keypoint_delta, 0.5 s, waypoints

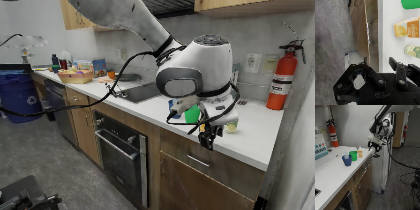R 196 309 449, 24 93 28, 67 -37 64, 64. Camera 537, 0 37 93, 100 0 0

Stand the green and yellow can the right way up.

R535502464463472595490476536
